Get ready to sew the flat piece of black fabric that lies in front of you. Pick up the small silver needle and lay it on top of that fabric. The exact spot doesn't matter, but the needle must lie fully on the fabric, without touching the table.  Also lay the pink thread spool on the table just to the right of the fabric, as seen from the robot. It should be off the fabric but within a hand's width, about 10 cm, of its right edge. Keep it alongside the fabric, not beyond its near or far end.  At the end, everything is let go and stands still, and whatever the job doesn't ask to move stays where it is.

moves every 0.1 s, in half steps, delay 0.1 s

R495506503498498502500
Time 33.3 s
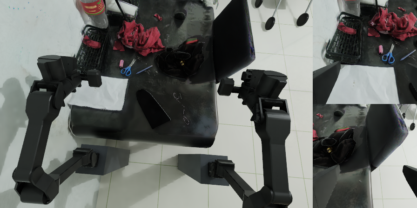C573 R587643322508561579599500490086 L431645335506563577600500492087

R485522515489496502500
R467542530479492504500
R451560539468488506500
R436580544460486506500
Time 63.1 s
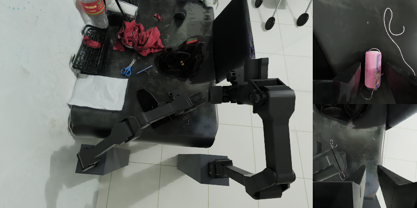C573 R574647309498591541600500503016 L530711315493594532599502515033

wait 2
L498476502
L496450501
L468430506
L443426509
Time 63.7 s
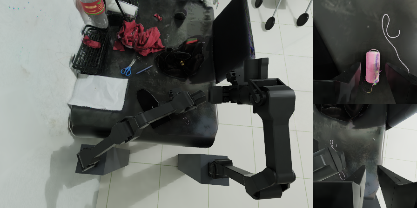C573 R574647309498591541600500503016 L529705315493594532599503515033

L424430513
L418436514
L416438514
L416438514
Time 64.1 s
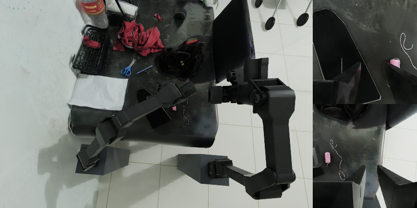C573 R574647309498591541600500503016 L514691317493594532599502515033

L416436514
L416438512
L415438516
L416436514
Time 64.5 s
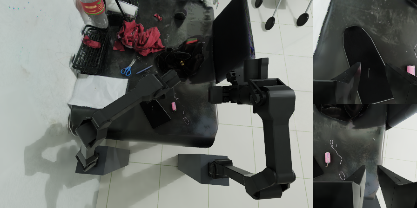C573 R574647309498591541600500503016 L497678320493594532599502515033

L416436514
L416438514
L429448510
L443456509
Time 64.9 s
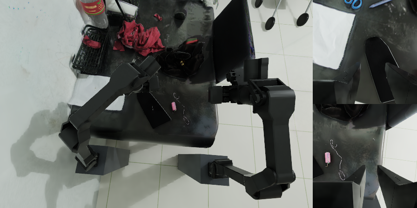C573 R574647309498591541600500503016 L481665323494595532599502515033

L473478505
L491492502
hold
hold
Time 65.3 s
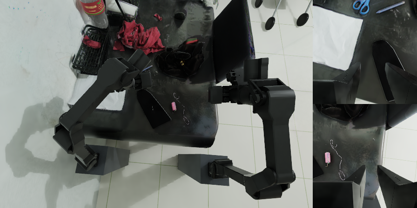C573 R574647309498591541600500503016 L475661324494595532599501515033

hold
hold
hold
hold
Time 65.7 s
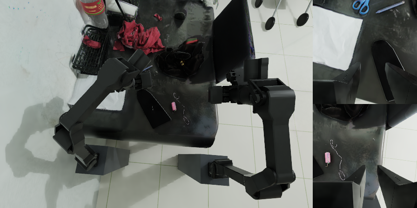C573 R574647309498591541600500503016 L476661324494595532599501515033

hold
hold
hold
hold
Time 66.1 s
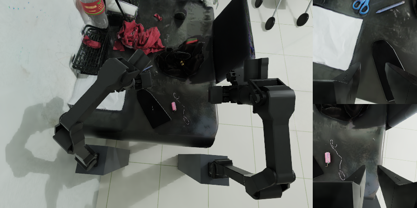C573 R574647309498591541600500503016 L475661324494595532599501515033

hold
hold
hold
hold
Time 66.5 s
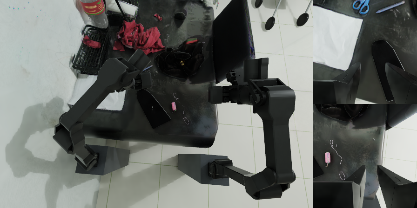C573 R574647309498591541600500503016 L475661324494595532599501515033

done
